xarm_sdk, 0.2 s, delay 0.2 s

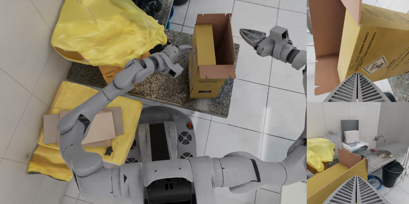R 599 -405 482, 77 52 -37, 56 -83 1, 0. L 595 -182 387, 51 -76 -41, -23 34 -91, 0. Camera -46 30 1442, 34 -1 -94, -9 -100 -2
right.set_servo_cartesian([598.6, -405.2, 481.6, 179.2, -68.1, 34.9])
right.set_gripper_position(0)
left.set_servo_cartesian([595.4, -182.1, 386.9, -114.3, 0.0, -146.2])
left.set_gripper_position(0)

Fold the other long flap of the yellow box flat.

right.set_servo_cartesian([599.1, -402.6, 471.9, 179.7, -68.0, 34.4])
left.set_servo_cartesian([595.8, -185.5, 383.9, -114.5, 0.1, -146.2])
